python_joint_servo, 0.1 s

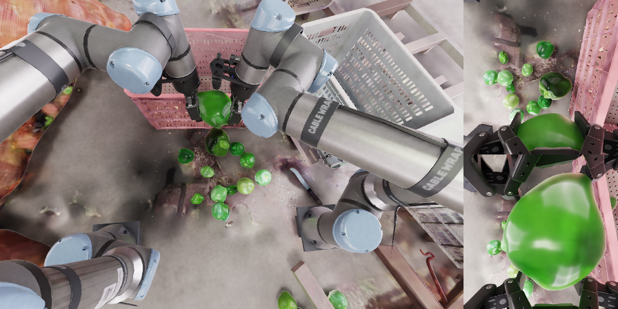R joints -42 -92 -107 -66 105 -33, 387 -53 352, -13 23 -96, 98 -12 -16, 67. L joints -109 -95 -100 -80 79 -113, 406 54 354, -14 -15 -98, 99 7 -16, 81. Camera 70 4 905, 31 -8 -95, -8 -99 6
right.servo_j([-0.735, -1.604, -1.868, -1.160, 1.827, -0.584])
right.gripper.move(0.067)
left.servo_j([-1.898, -1.657, -1.747, -1.398, 1.381, -1.972])
left.gripper.move(0.081)

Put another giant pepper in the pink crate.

right.servo_j([-0.749, -1.615, -1.793, -1.221, 1.846, -0.580])
left.servo_j([-1.885, -1.674, -1.662, -1.483, 1.379, -1.936])
